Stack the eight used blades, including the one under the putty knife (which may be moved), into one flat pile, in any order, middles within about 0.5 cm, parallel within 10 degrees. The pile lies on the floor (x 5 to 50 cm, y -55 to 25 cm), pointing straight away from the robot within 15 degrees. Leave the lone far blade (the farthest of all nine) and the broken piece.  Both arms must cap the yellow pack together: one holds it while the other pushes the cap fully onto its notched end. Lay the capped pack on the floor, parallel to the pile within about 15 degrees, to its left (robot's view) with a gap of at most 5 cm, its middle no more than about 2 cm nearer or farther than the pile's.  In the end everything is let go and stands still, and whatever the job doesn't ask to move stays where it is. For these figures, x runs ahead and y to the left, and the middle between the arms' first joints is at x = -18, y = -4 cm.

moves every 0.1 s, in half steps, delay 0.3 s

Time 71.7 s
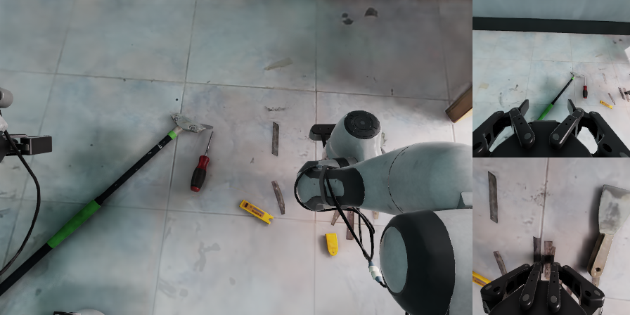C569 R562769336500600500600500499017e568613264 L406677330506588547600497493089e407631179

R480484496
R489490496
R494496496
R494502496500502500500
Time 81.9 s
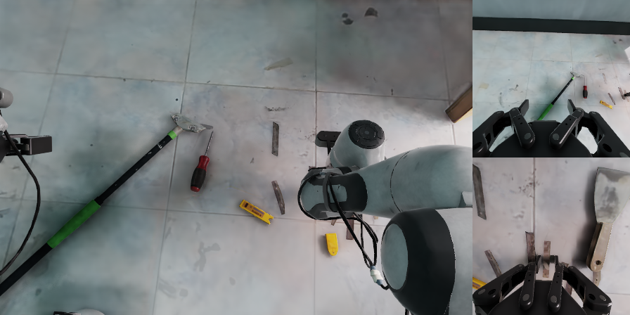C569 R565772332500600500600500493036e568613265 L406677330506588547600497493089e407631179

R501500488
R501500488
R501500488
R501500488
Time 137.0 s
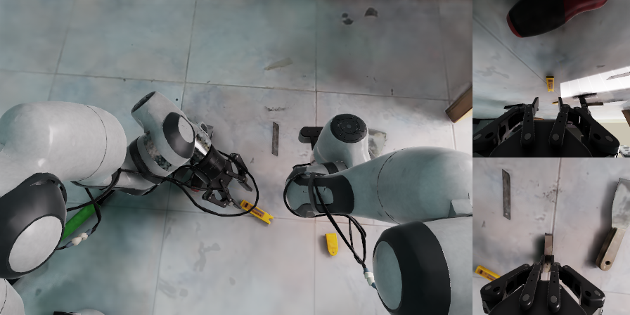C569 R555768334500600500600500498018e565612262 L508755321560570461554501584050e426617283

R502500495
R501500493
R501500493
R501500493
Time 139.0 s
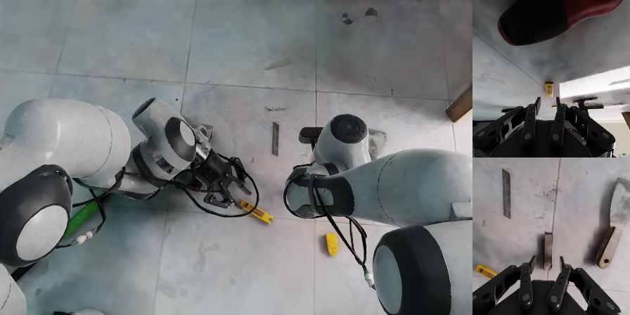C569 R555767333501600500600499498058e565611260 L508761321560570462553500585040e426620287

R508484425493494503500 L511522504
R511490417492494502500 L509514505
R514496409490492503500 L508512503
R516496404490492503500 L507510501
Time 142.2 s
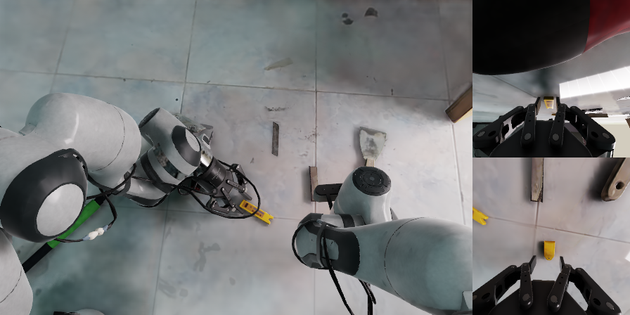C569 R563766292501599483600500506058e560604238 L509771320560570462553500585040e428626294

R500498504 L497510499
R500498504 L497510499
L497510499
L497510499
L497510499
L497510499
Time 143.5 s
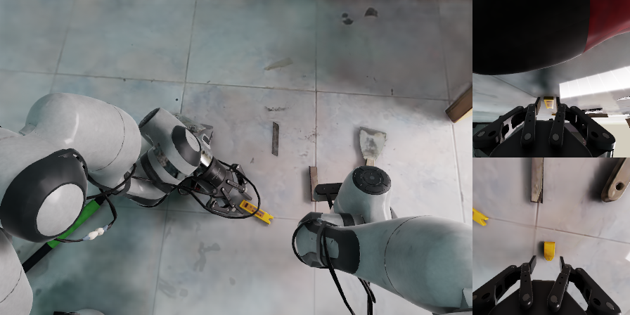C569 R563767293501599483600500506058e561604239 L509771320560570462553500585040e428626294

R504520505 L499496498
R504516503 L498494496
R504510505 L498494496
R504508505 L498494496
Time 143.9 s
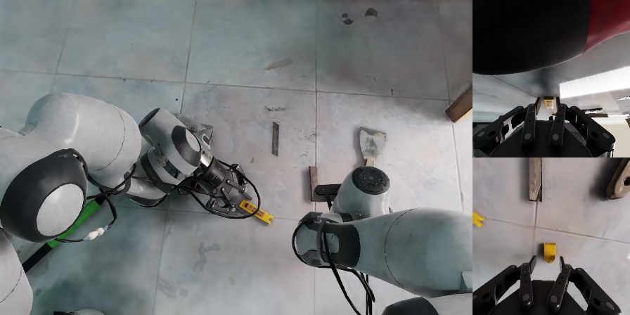C569 R563769292500598482600501505058e562605243 L509771320560570462553500585040e428626294

R504504505 L498494496
R506502504 L498494496
R505502502 L498494496
R505502502 L498494496
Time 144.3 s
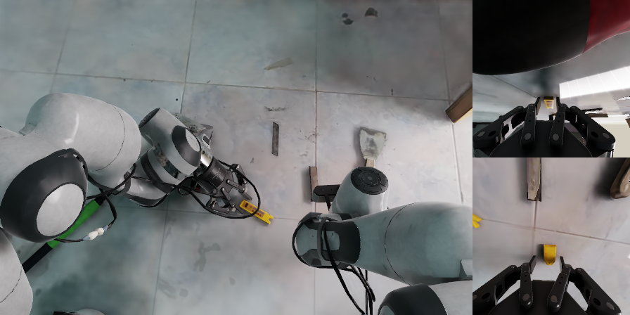C569 R563771293499598481600501505058e563606246 L509771320560570462553500585040e428626294

R505502502 L498494496
R504502498 L498494496
L499494498
L497494499
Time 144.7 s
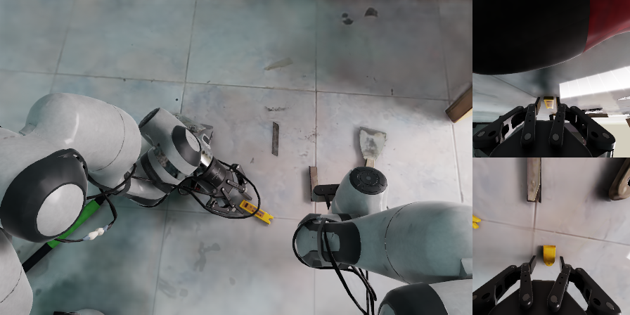C569 R563771293501598482600500505058e563606246 L509771320560570462553500585040e428626294

L497494499
L496496497
L496498497
L496500495
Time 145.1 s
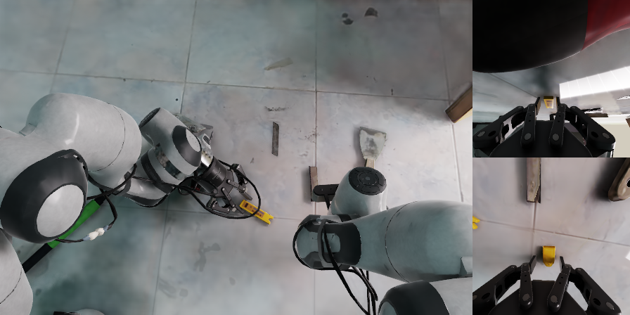C569 R563771293501598482600500505058e563606246 L509770320560570462553500585040e428626293

L496500495
L497500495
hold
hold
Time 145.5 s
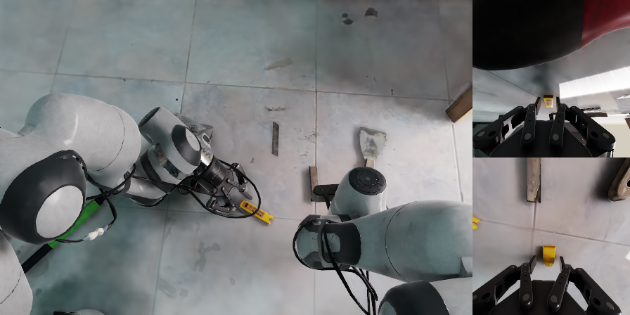C569 R563771293501598482600500505058e563606246 L509770321560570462553500585040e428626293

hold
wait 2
R501498502500500500460 L500500500500502500460
R501498502500500500460 L500500500500500500460
R500498500500500500460 L500502500500500500461
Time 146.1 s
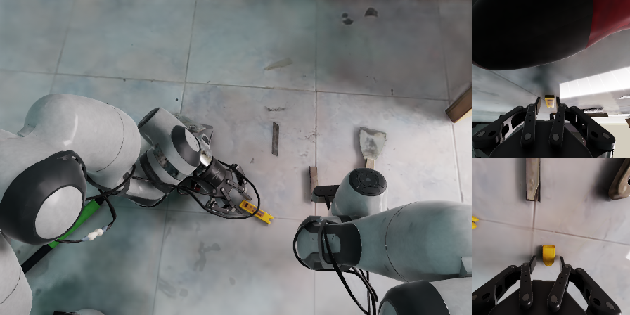C569 R563771293501598482600500505058e563606246 L508770320560570462553501585040e428625293

R500498500500500500460 L500502500501500502477
R498498501500500500473 L501502502501500502477
R498498501500500500473 L501502502501500502477
R498498501500500500473
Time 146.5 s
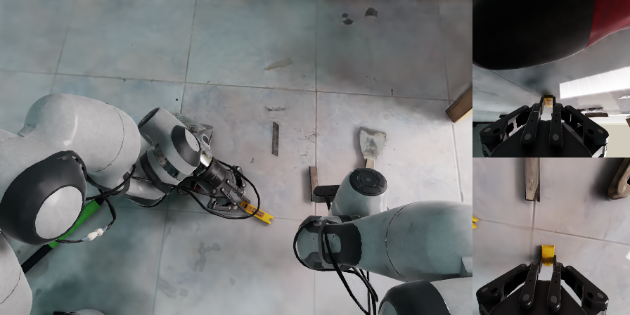C569 R563771293501598482600500505028e563606246 L509770320560570462553501585023e428625293

hold
hold
hold
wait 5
R498484505 L502486504
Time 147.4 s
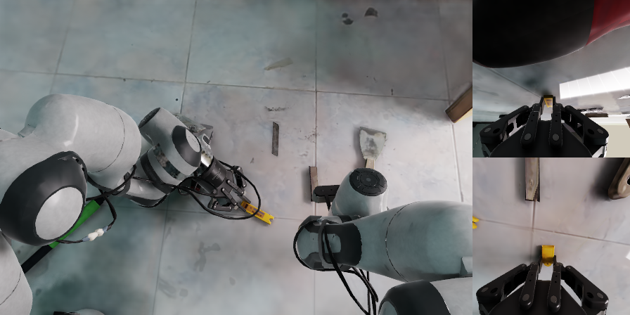C569 R563771293501598482600500505027e563606246 L509770320560570462553501585022e428625293

R498468510 L503470507
R486448527504492500490 L499446529500504500490
R474432543507484501490 L492426548
R461436552510476502490 L480424565498506496490
R453448554510472502490 L468432577497508495490
R448464549509470505490 L459446582497508493490
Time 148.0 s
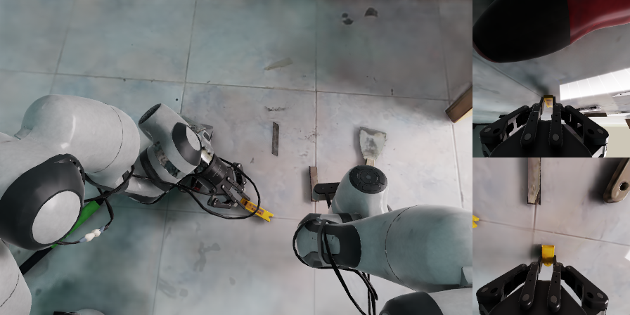C569 R563768295502599484600499506027e562605243 L508767322558572462553501585022e428624291

R459480535504476505490 L469466564495506494490
R459488535503476505490 L469472564495506494490
R457490540505474506490 L469474566493508495490
R452488548505470506490 L467472575493510495490
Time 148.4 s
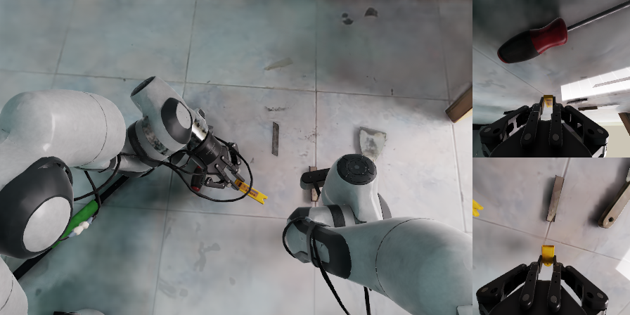C569 R558761303504599491598498519027e559604235 L504757333557573462556500583022e425621288

R457492540505476506490 L476480565493508495490
R455494544506476508490 L474484570492506493490
R452496548506474508490 L471486574492508493490
R447496552507472510490 L466484581492510493490
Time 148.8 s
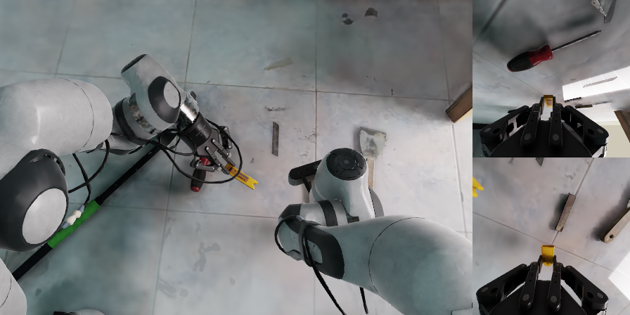C569 R553758308504600494595498531027e558604235 L498751341555573460559500581022e423621289

R454502542504478509490 L474490570492508493490
R445502551507474510490 L471488574492508493490
R437504559507468510490 L470488576492508493490
R440506555505470511490 L476490565493508495490
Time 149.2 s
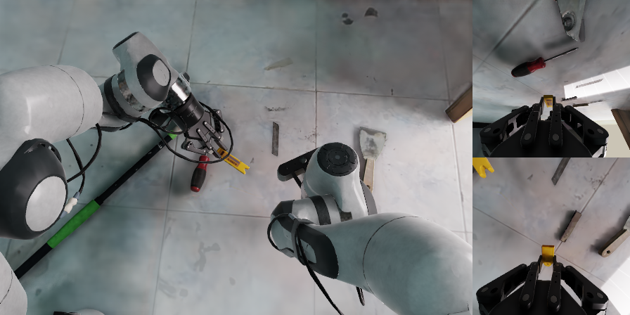C569 R548755313503600499590498543027e558604235 L493747351554573458562500579022e422623292

R435504562506468513490 L483492557495506494490
R429504569507464514490 L492496544495506494490
R440506560504470513490 L499500529495506494490
R435506564504468513490 L499504521493506495490
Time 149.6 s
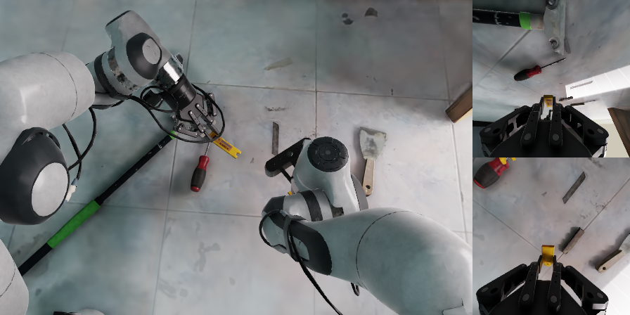C569 R541753320501600505583497555027e557604236 L488744360552573456564501577022e420626296

R431504569504464513490 L498508514493504495490
R440506560504470513490 L498510510493504495490
R435506564504468513490 L497512508495502494490
R434508565505466515490 L496510506495502494490
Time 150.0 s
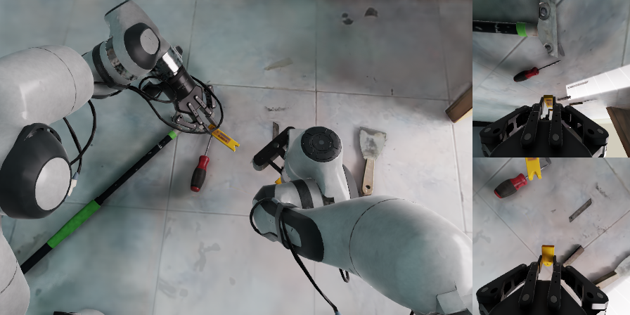C569 R534751327495599509573497568027e557605240 L488742364552573455565500576022e420628298

R440508560504470513490 L497510508495502494490
R442510559502476513490 L499508507495502494490
R448514554501480511490 L499508507497502495490
R450514548499484512490 L501504506
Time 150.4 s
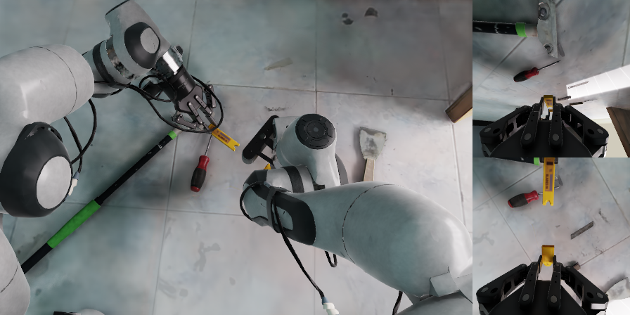C569 R526749335489599511561498579027e557606244 L488742364552572455565501576022e420629299

R455516541498486510490
R461516534498488510490 L504496498
R466518530497492508490 L503494496
R470518525496496506490 L503494496
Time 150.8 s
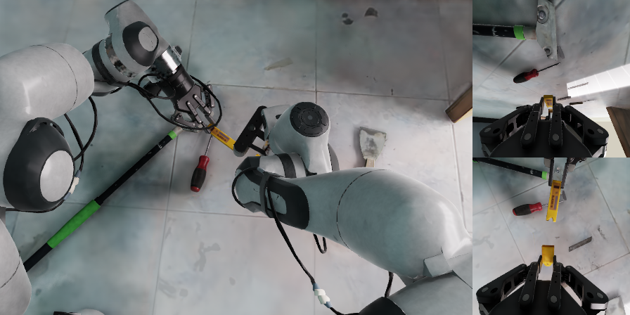C569 R520748341485598512553497585027e556607249 L487744365553570453565502576022e419631301

R472518525496498506490 L502494495
R472518525496498506490 L502494495
R474518524495498504490 L502494495
R477518522495498504490 L500494496
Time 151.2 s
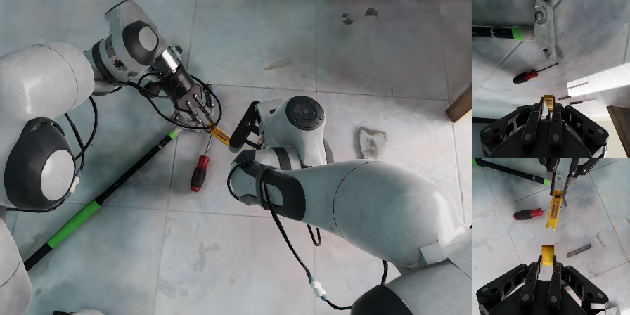C569 R517747344483598513550497587027e556608252 L487744365553570453566501575022e419632301

R482520518495498504490 L500496496
R486520513495500503490 L498496496
R490520511495500503490 L498498496
R492518511495500503490 L499500494
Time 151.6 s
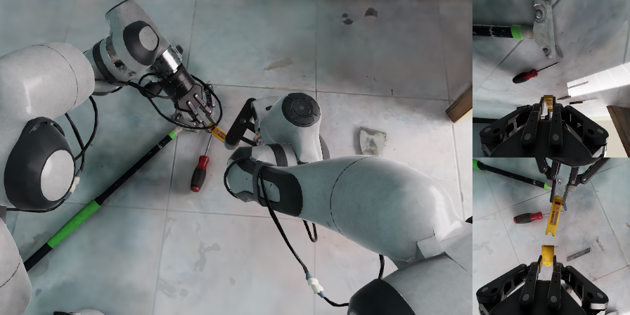C569 R515747346482598513549497587027e556608253 L488744365553570453566501575022e419632301

R492518511495500503490 L499502494
R494518510 L500502496
R496514506
R500508504
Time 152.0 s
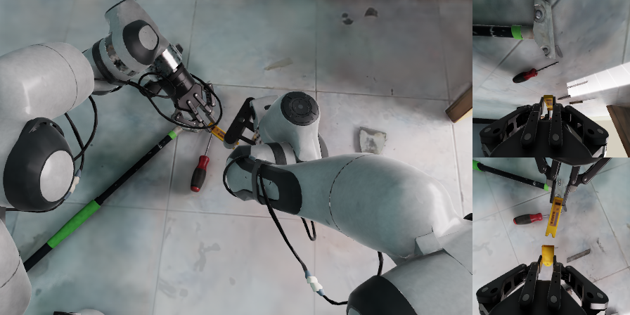C569 R514748347482597513549498587027e556609255 L488743365553570453566500575022e419631301

R504502503
R504496500
R505494497
R503494496
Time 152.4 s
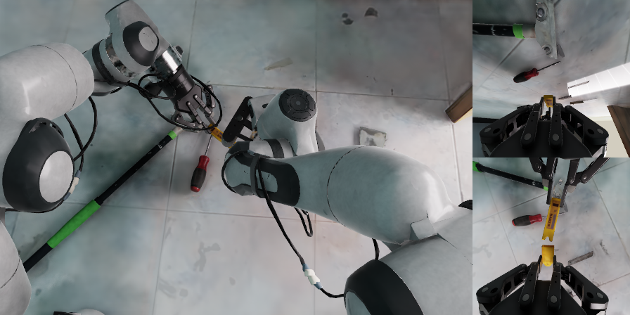C569 R513750348481598510549500587027e556610258 L488743364553570453566501575022e419631300

R502494495
R502494495
R505494496
R505496496
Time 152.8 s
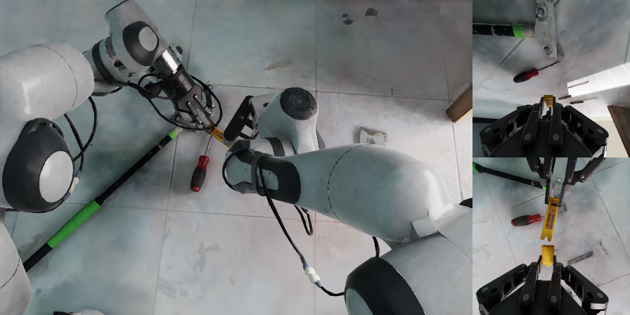C569 R513750348480598510549501587027e556610258 L488743364553570453566501575022e419631300

R505496496
R505496496
R505496496
R505498496
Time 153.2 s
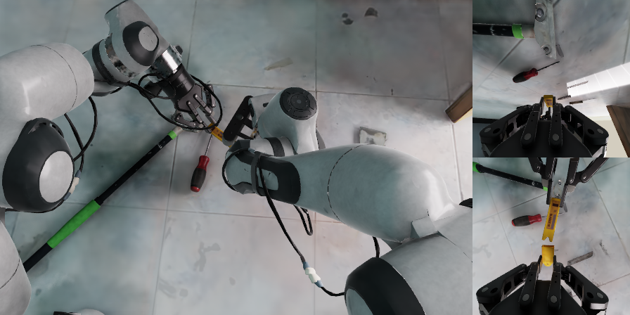C569 R513750348480598510549501587027e556610258 L488743365553570453566500575022e419631300

R504500494
R502502495
R503502496
hold
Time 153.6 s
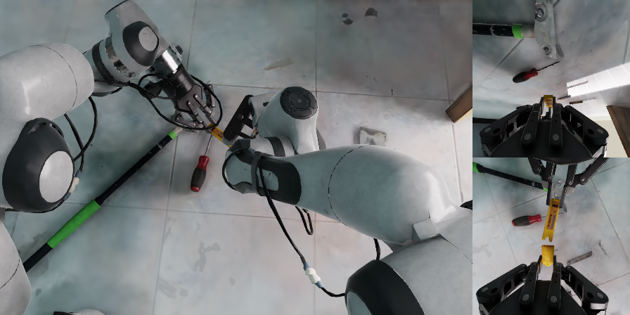C569 R513749348480598510549500587027e556610258 L488743365553570453566500575022e419631300

hold
hold
hold
L503500496
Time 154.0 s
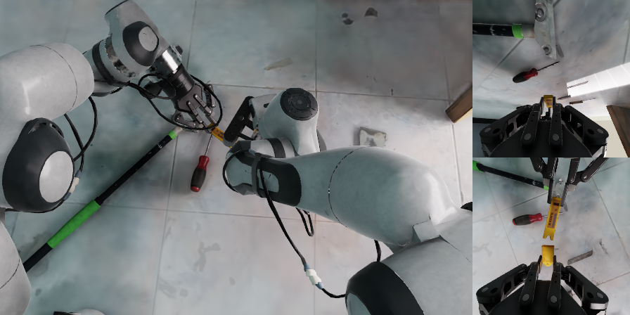C569 R513750347481598510549500587027e556610257 L488743365553570453566501575022e419631300

L506500495500502500490
L510500493
L514500491500504500490
L519500489
L521500488500506500490
L517500490
L513500494
L507500497
L505500497
L505500497
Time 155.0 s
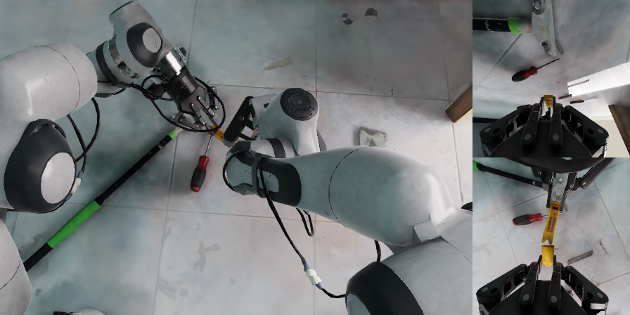C569 R513750347481598510549500587027e556610257 L490743363553570452567501574022e420631300

L505500497
L504500498
hold
hold
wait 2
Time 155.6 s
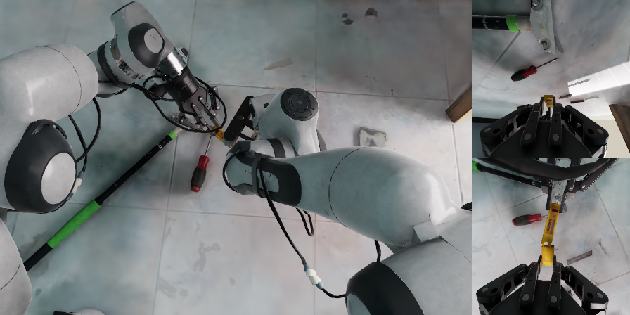C569 R513749348481598511549500587027e556610257 L491743363553570452567500574022e420631300

L501502502
L502504504
L502506504
L503508505
L503510507
L503512507
L503512507
L503512507
L504512509
L503512507
L504510509
L502510508
L501506506
L499504503
hold
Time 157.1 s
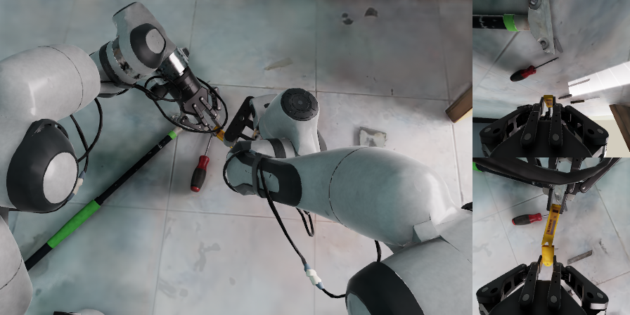C569 R514750347481598511549500587027e556610257 L491744363553570452567500574022e421632301

R496500500
hold
R496500500
hold
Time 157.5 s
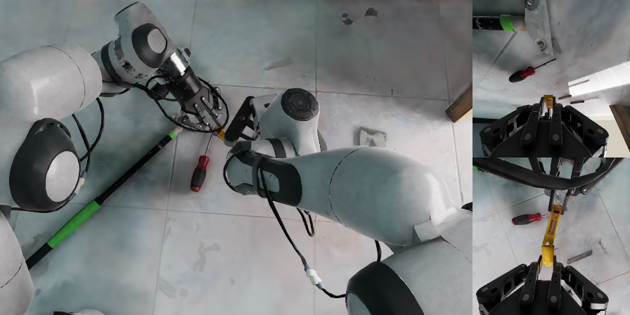C569 R514750347481598511549500587027e556610257 L492745364552570451568500573022e421633302

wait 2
L506500495
L515500489498502501490
L518500487
R496498502497506495490 L518498487
R495496503496512491490 L516498488
R491494504490516485490 L516498488
R487490506485518483490 L517496490
R486488509481518478490 L517496490
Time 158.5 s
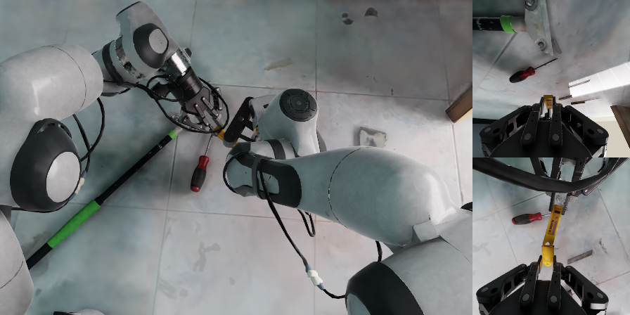C569 R514750347482598511549499587027e556610257 L492745363551571451568501573022e421633301

R485486511480520476490 L515494490
R483488515478522473490 L512496492
R482490518478522473490 L509496496
R481494520476522474490 L507496497
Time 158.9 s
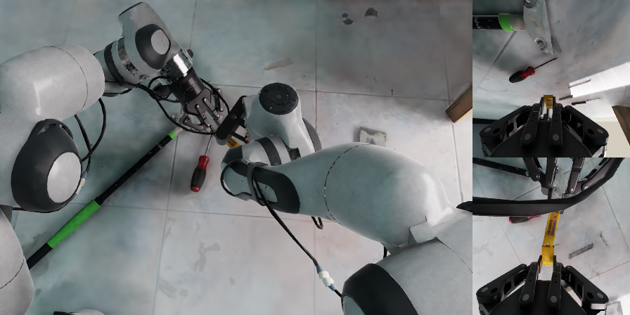C569 R514749346493600505555499583027e555610258 L493745363551571451569501572022e422633301

R482498522477522475490 L505496497
R483502524483516484490 L505496497
R486506522489510492490 L504496498
R492508520494506496490 L502496499
